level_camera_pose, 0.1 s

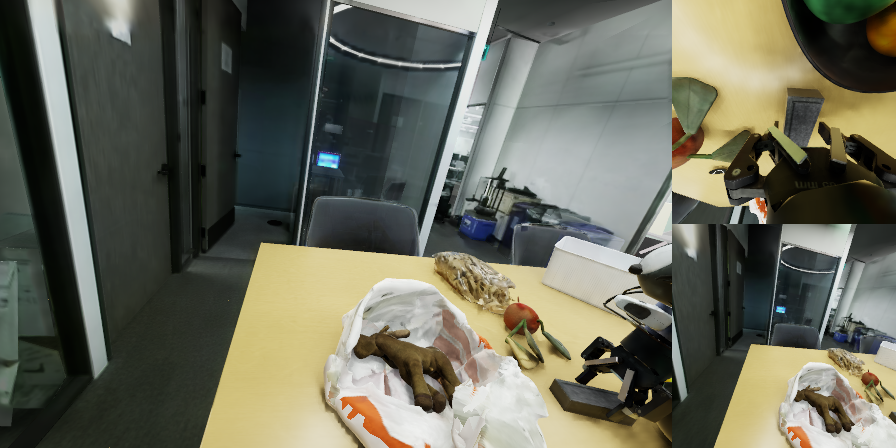R 588 417 389, -30 95 3, -8 0 -100, 72. Camera 444, 5 33 94, 99 -16 0
R647604347470595503492500400072

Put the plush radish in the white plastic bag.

R647604347469595502492500400072
